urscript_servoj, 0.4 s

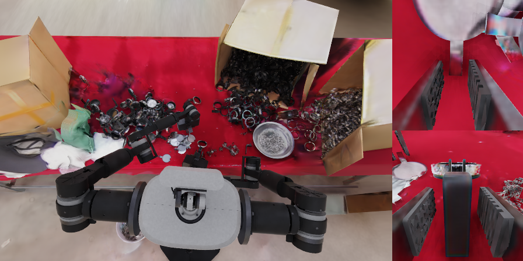R joints -60 104 -2 -75 -32 101 99, 418 -21 39, 87 -19 -45, -22 -97 -2, 36. L joints -134 -108 150 -42 -31 83 104, 587 63 20, -3 -1 -100, -40 92 0, 21. Camera -92 -10 1299, 47 1 -88, 7 -100 2
servoj([-1.0453, 1.8233, -0.0308, -1.3090, -0.5504, 1.7674, 1.7263]) # right
rq_move(139) # right
servoj([-2.3378, -1.8898, 2.6126, -0.7385, -0.5439, 1.4424, 1.8230]) # left
rq_move(188) # left

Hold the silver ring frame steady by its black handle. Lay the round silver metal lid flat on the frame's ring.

servoj([-1.0484, 1.8255, -0.0256, -1.3059, -0.5519, 1.7665, 1.7244]) # right
rq_move(255) # right
servoj([-2.3368, -1.8868, 2.6122, -0.7423, -0.5455, 1.4429, 1.8197]) # left
rq_move(255) # left
